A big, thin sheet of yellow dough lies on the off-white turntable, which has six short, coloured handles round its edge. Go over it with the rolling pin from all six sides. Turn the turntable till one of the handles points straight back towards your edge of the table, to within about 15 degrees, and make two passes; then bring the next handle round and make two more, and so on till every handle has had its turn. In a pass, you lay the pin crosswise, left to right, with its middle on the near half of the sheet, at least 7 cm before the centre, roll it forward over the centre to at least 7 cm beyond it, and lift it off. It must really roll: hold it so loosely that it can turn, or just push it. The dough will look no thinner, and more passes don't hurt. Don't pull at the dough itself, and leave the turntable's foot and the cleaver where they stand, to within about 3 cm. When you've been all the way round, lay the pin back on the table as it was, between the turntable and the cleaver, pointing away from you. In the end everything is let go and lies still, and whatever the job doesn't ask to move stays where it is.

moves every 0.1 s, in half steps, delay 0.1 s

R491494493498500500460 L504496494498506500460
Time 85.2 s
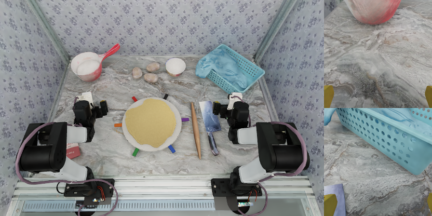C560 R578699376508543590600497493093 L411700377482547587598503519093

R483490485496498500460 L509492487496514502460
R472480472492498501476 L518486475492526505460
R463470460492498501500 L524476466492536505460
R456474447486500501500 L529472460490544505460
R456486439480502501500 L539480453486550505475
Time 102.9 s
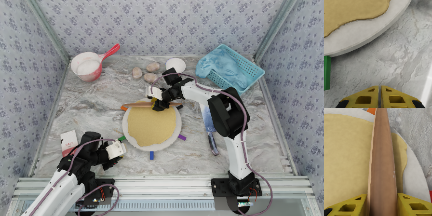C560 R485702374431572503499495600027 L454709314556575534538513409000

R493416418502500506490
R493426400502500506490
R489442398504502506490
R490454406509506507490
R494464410509508507490
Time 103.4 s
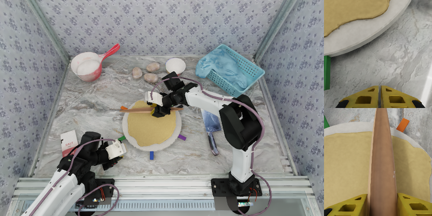C560 R485693359429571502497494600027 L454709314556575534538513409000

R492472412511508509490
R491474418511508509490
R489476429513510511490
R489474455511510509490
R490476467511510509490
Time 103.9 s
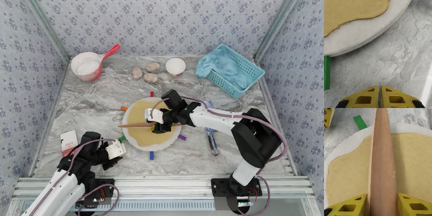C560 R485695340429570504497491600027 L454709314556575534538513409000

R492476474511510509490
R496480468509508509490
R494478468507508510490
R492476474507508510490
R493474482507506510490
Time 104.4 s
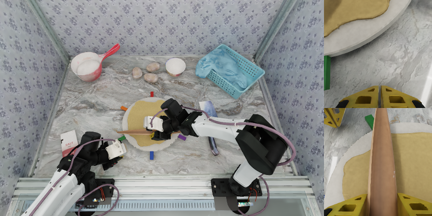C560 R485696334428569507499488599027 L454709314556575534538513409000

R493476484507506508490
R495476486507506508490
R495478482507506508490
R497480480507506508490
R495478484507506508490
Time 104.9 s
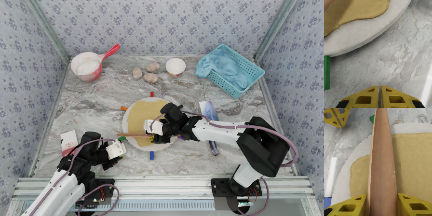C560 R485697331428569509500487599027 L454709314556575534538513409000

R495474490507506508490
R496470496505504508490
R496470498505504508490
R496472496505504508490
R496472498505504508490
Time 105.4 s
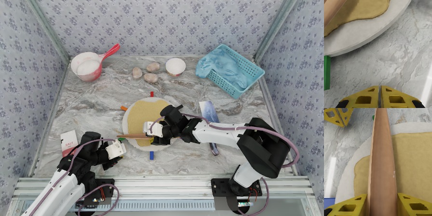C560 R485698330428568510500486599027 L454709314556575534538513409000

R496476496505504508490
R498486498
hold
hold
hold
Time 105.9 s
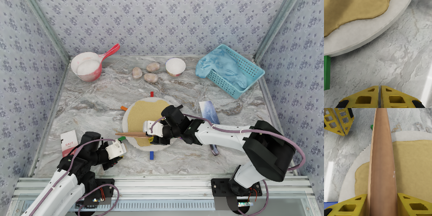C560 R484694329425565512503484599027 L454709314556575534538513409000

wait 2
R502514502494496496490
R506528504489494493490
R506540504485492489490
R506552502479490487490
R504548502479490489490
R500534500481488491490
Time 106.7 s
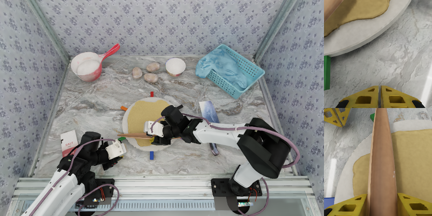C560 R485699330428569510503489599027 L454709314556575534538513409000

R496516498488488495514
R494508496490490497506
R498508494492490499500
R502514494492492497500
R502514494492492497500
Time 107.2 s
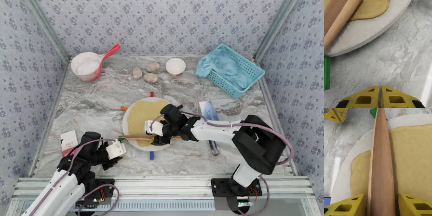C560 R485701331428570506501492600033 L454709314556575534538513409000

R502514496492492495500
R502514496492494495500
R502510496494496496500
R504508494
R504506496
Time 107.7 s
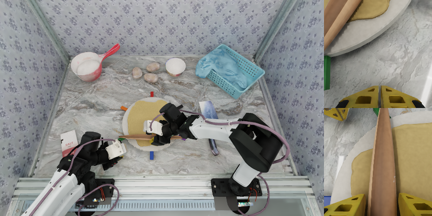C560 R485702330429571502498495600033 L454709314556575534538513409000

hold
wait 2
R500502506
R501500510
R502500526 L500502496494502498500
R501496538 L499504492488504499500
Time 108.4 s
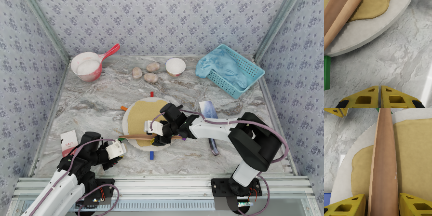C560 R486703331430571501498497600033 L454709314556575534538513409000

R500496556 L501506486482506497500
R499498570 L507502482480508493500
R497500578 L511494485483508491500
R497500582 L513488489487508491500
R500502558 L512484493491506491500
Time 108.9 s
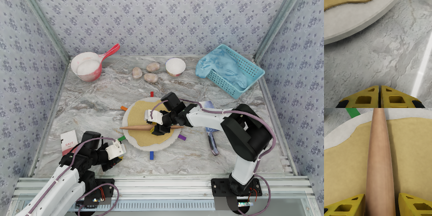C560 R485702345429571502500496600033 L454712312556579526538504408000

R502502556 L512480497495506492500
R500504558 L510480499497504492500
R497502550 L510480499498504494500
R500504558 L508482499498504494500
R504504560 L506486500498504496500
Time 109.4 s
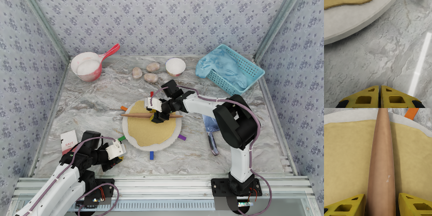C560 R484702359429570503499495600033 L454711312558578524537501407000

R500504560 L504494498
R504506556 L502498496
R504508534 L501500512
R501508520496496496500 L502500526
R500508506496496498485 L501498548
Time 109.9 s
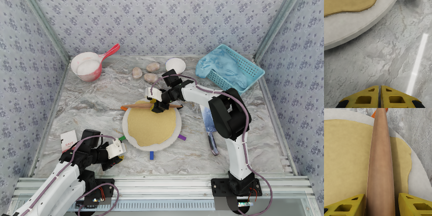C560 R484702372429570504499494600033 L455710311559578520535498406000

R500508500496496498485 L505494568508500497500
R502496496496498498491 L505488580514500497500
R502484496496498498491 L507486582518502497500
R501456484498500500491 L499486572520502497500
R500432472 L492488561518502497500
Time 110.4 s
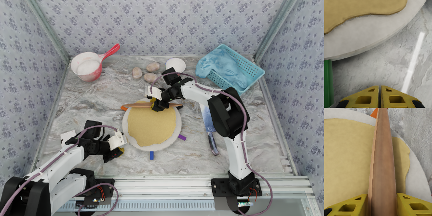C560 R484702373430571501498496600027 L455712320558580516536492407000

R500432472 L491490543516502499500
R499420452506502506490 L487492547514502499500
R495422430511502507490 L480492555514502499500
R494432414508502505490 L474492562512502499500
R488446415513504507490 L473492572514504501500
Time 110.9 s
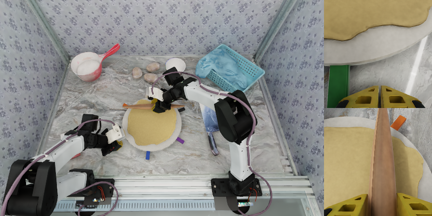C560 R486695365430571500497497600027 L451711327559579518537493407000

R489458423515508507490 L475494578514506501500
R495468422516512507490 L475496582512504501500
R491474426517512509490 L480498586510504501500
R489478431519512511490 L484498587510504501500
R488480441519512513490 L488500585510504501500
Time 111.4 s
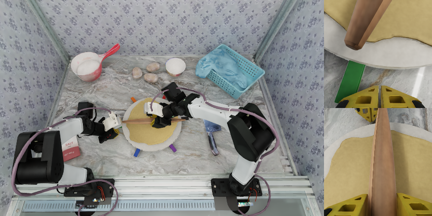C560 R486693345430571500495495600027 L447710342559578519536495407000

R491484449519514513490 L493500583508502499500
R489482461519514513490 L499502576506500500500
R488480469519514513490 L501502570
R487474487517514513490 L503502550
R490474497515512513490 L507504540
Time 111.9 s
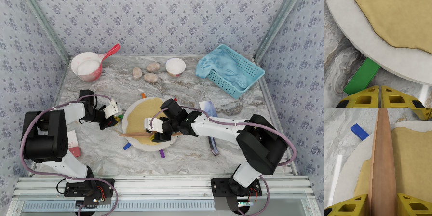C560 R485697331429571503496492600027 L445710357560578520535497406000

R492474503515512513490 L508506534
R494476500513512513490 L508506534
R492474499513510511490 L510506529
R490472501513508511490 L510506525
R490470503513508511490 L509508521
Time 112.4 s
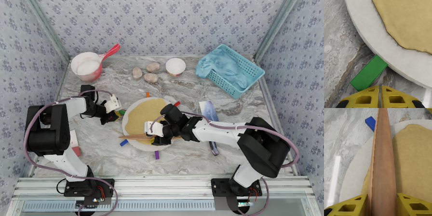C560 R485698329429570506498490599027 L446710363560577521535498406000

R494472504511508511490 L509508521
R494472506511508511490 L511508521
R494470506511508511490 L511508521
R494470506511508509490 L509508515
R494470506511508509490 L507510510
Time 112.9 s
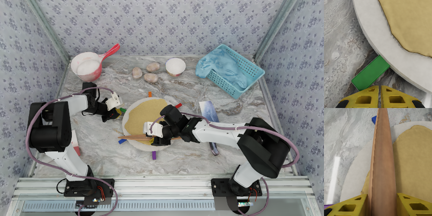C560 R485698329428569507499489599027 L447710366560577521535498406000

R494474506509506509490 L505510508
R495484508506506506490 L504510506
R498496506 L505510508
L504510506
L504508506
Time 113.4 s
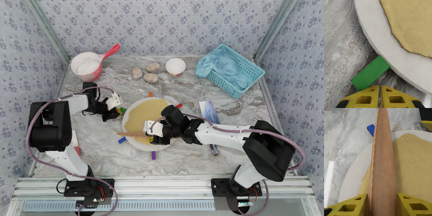C560 R484694330426566512503485599027 L447710366561577521535497407000

L502506506
L498504504
L496504502
L496504500
L496504500
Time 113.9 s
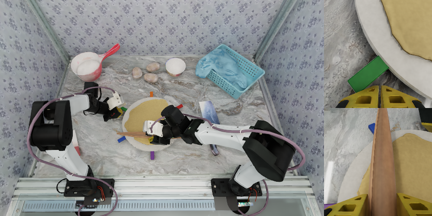C560 R484694330426566513503484599027 L448710367560577521536498407000

L498502498
hold
hold
hold
R500514500496496496490 L490496499
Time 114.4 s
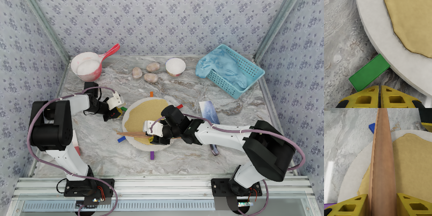C560 R484694330426566513503484599027 L448711367559578522536498407000

R498526502490494495490 L480490499
R500540504485492491490 L462480503
R500550504479490489490 L446470506
R498542506481490491490 L446472502
R496528506484490493490 L457480489496504498500
R494514502490490497514 L482488467492506497500
R494508500492492499506 L493492454492506495500
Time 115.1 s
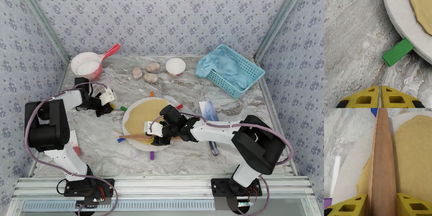C560 R485701330429571506501492600028 L439706372557578526538503407000

R496506500494494498500 L498486438494506494500
R498508500494494498500 L499480422498504494500
R498508500494494498500 L499470402
R498508500494494498500 L501464394502502496500
R500510500494496496500 L502470416502502494500
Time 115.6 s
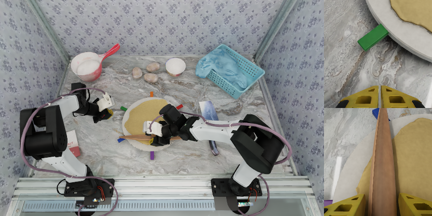C560 R484701330429570504499493600033 L437705362557579525537503407000

R502510498494496496500 L504478412502502494500
R504508496 L504484406500502494500
R504504498 L506488415498502494500
R504502504 L508484413500502494500
R503500510 L510488407501502492500
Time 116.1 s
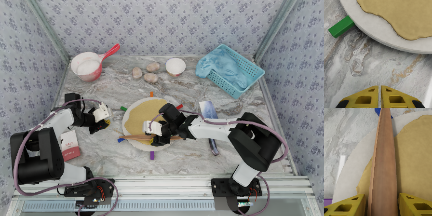C560 R484702330430571501497496600033 L437702349555578528537506407000

R501500512 L510494411497502492500
R503500522 L516494407497504492500
R508502532 L522496404499504492500
R508502530 L520498412497504490500
R507502544 L528500408497502490500
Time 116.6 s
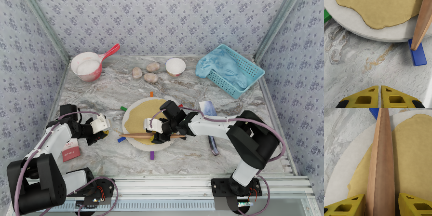C560 R485702334429571501497497600033 L437701336554578531538511408000

R502502554 L534504406497502490500
R499502546 L532508414495502488500
R500502558 L543512417495502488500
R500506562 L551520418493502488500
R500504554 L549522423491502489500
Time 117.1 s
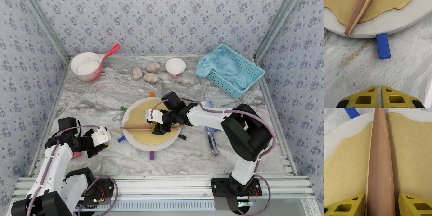C560 R485702345429570502498496600033 L440701324553577535537516409000

R502506562 L552524438491498491500
R504508562 L551532455487494493500
R499508550 L542534463488492495500
R504508556 L533530490494486496500
R504510558 L531528510498482498500
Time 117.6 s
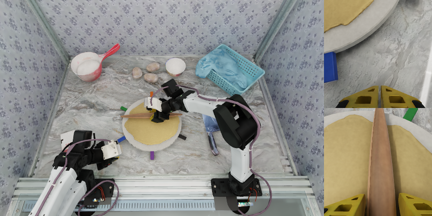C560 R484702360429570503498495600033 L452705313558576529531513406000

R500508560 L523522515502484498500
R504510556 L507510520504484498500
R508512534 L496500524506482498500
R505512520496498496500 L495498518508488497500
R504512506496498496485 L497500512506492498500
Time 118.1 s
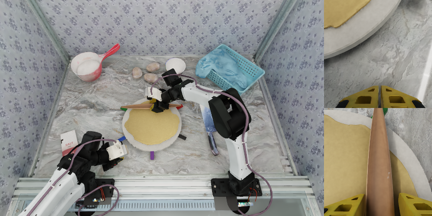C560 R484701372429570503498494600033 L455708313557576530535510407000

R502512500496498496485 L497502508506494500500
R504500500496500496491 L498502506
R504488498496500498491 L498502504
R503462484498502498491
R500436474
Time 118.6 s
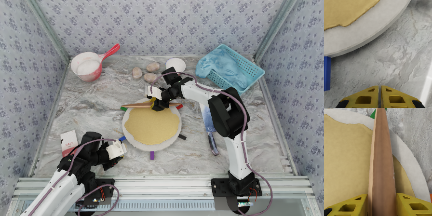C560 R484701373430571501497496600027 L455709314556576534539512409000

R500434474
R499424454506504504490
R495422432511504507490
R494432416510504505490
R490448414513506507490
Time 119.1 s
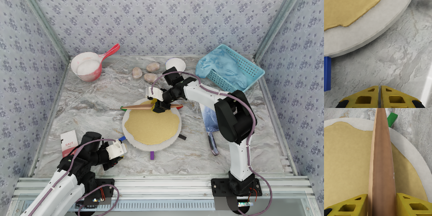C560 R486694365430571499496497600027 L455709314556575534539513409000

R491462424515510507490
R495474424515512507490
R493480428517512509490
R491482432519512511490
R490482443519514511490
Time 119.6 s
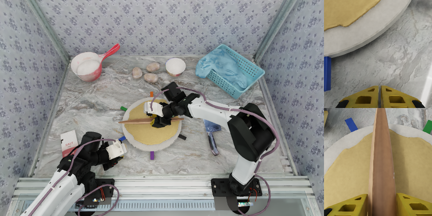C560 R486693345429571500495495600027 L455709314556575534539513409000

R490478469517514511490
R489478481517514511490
R491480487515514511490
R495484480515512511490
R495484480513512511490
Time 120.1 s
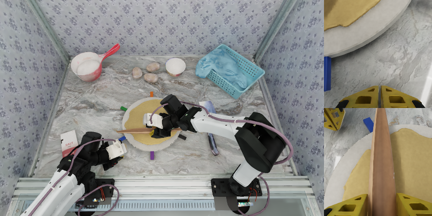C560 R485695335429570504497491600027 L455709314556575534539513409000

R493480488513512511490
R492476497513512511490
R492476499513510511490
R494478496513510509490
R496482494513510509490
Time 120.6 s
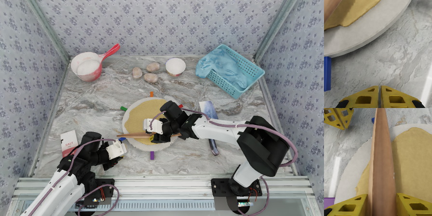C560 R485696331428569505498490599027 L455709314556575534539513409000

R495482492513510509490
R496480498511510509490
R496476504511510511490
R495472508511510511490
R497474508511510509490
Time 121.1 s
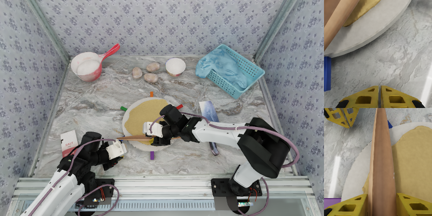C560 R485698328428569506498489599027 L455709314556575534539513409000

R497474508511508509490
R497474508511508509490
R494476506509506509490
R494484506506506506490
R496494506
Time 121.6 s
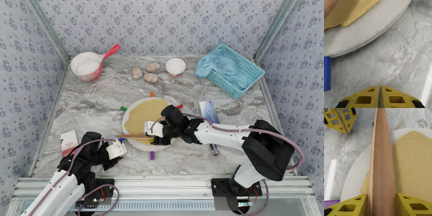C560 R484695329426566511501486599027 L455709314556575534539513409000

hold
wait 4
R506514500496496496490
R508528503489494493490
R510540503485492491490
R508552501479490487490
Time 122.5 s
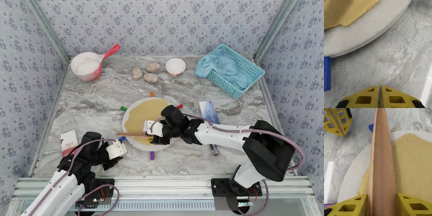C560 R484695330426566512503485599027 L455709314556575534539513409000

R506552498479488487490
R502538496481488491490
R496518496488488497514
R494508496490490499506
R494508496492490499500
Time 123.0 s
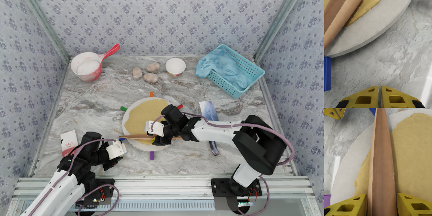C560 R486701331429570507502492600033 L455709314556575534539513409000

R498512496492492497500
R500514496492492497500
R500514496492492497500
R502514496494494496500
R502510494494496496500
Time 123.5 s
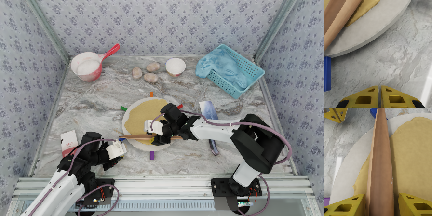C560 R485701331428570504499494600033 L455709314556575534539513409000

R502506494
hold
hold
hold
hold
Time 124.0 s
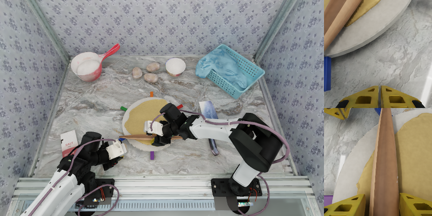C560 R485702330429571501498496600033 L455709314556575534539513409000

R500500506
R501500512
R502500526 L500502494494502498500
R502500536 L501504490488504497500
R502500554 L503506484482506495500
R500502566 L507506480478506493500
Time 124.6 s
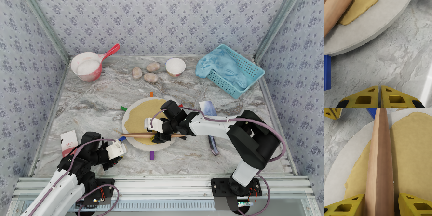C560 R485702335429571501499496600033 L454709314556576533538511408000

R499504576 L511498481481508491500
R499504580 L513492485485506491500
R502506556 L511488489489506491500
R501506552500494498500 L510486493491504493500
R502508556498494496500 L510484495494504494500
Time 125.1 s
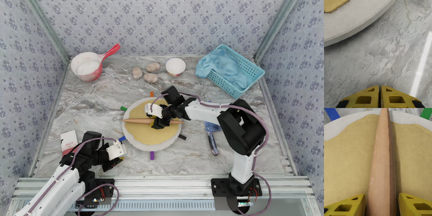C560 R485702352429570503500495600033 L454712312557578525537503407000

R501508550498496498500 L510484495494502494500
R504506556 L510482497496502494500
R506508556 L508486497496502494500
R500508558496496496500 L504492496
R502508554 L502498494
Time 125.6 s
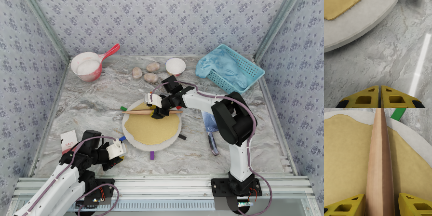C560 R484702366428570503499494600033 L455710311559577523535501406000

R506512532496496496500 L501500510
R505512516494496496500 L500500526
R504514502494496496485 L499498548
R502512498494498498485 L501492570510500499500
R504498496496498498491 L503488582516502499500
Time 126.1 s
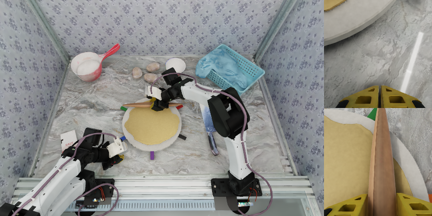C560 R484702374429570503498494600027 L455712312558580517536493407000

R504486494496498498491 L506486584520502497500
R503460482498500498491 L499486572520504497500
R500436470 L490488561518502497500
R498434470 L491488545518504499500
R499424452506502504490 L485490549516504499500
